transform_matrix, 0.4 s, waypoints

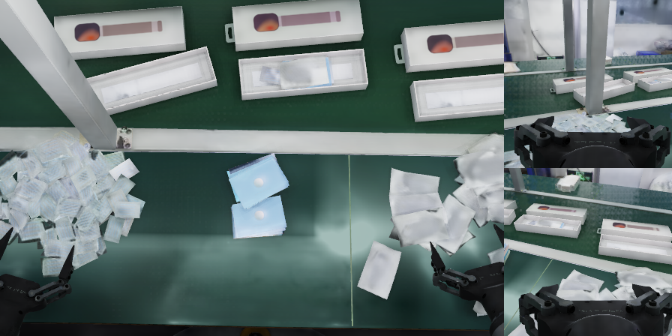R 304 -333 132, 79 20 -57, 27 -96 4, 103. L 292 338 111, 93 -25 -28, -26 -97 -1, 103. Camera 148 -2 1265, 22 0 -97, 2 -100 0
right matrix: 0.544 0.273 0.794 0.304 0.189 -0.961 0.201 -0.333 0.818 0.041 -0.574 0.132; gripper: 0.103
left matrix: 0.268 -0.260 0.928 0.292 -0.082 -0.965 -0.247 0.338 0.960 -0.010 -0.280 0.111; gripper: 0.103

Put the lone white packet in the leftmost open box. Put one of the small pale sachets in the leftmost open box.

right matrix: 0.576 0.372 0.728 0.298 0.265 -0.927 0.264 -0.323 0.773 0.041 -0.633 0.121
left matrix: 0.363 -0.409 0.837 0.299 -0.174 -0.913 -0.370 0.327 0.915 -0.011 -0.403 0.106; gripper: 0.052
